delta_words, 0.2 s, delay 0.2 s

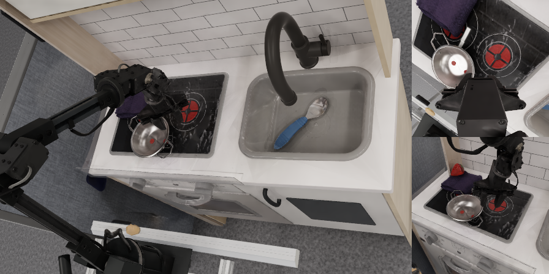R -427 641 397, -24 97 -1, 91 23 34, 31. Camera 764, -43 80 42, 88 47 0

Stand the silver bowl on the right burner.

R left 16 down 2 away 3 tipnear 1 ccw 4 tipleft 2 close 1
